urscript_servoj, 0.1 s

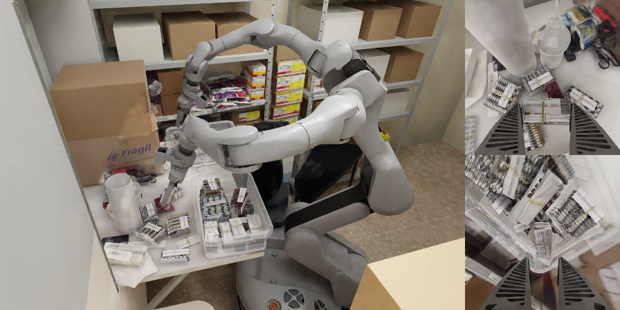R joints 65 -40 -138 -69 -21 39 39, 671 -341 176, 34 -10 -94, 28 96 0, 55. L joints -39 44 105 -100 -144 21 63, 602 132 110, 39 2 -92, 4 -100 0, 92. Camera 219 1010 932, 11 -82 -56, -99 -14 0
servoj([1.1337, -0.6994, -2.4078, -1.2058, -0.3632, 0.6794, 0.6823]) # right
rq_move(139) # right
servoj([-0.6848, 0.7641, 1.8255, -1.7444, -2.5218, 0.3646, 1.0988]) # left
rq_move(60) # left

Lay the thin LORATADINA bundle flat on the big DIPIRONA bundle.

rq_move(137) # right
servoj([-0.7490, 0.8202, 1.9539, -1.8622, -2.5606, 0.1974, 1.1071]) # left
rq_move(70) # left
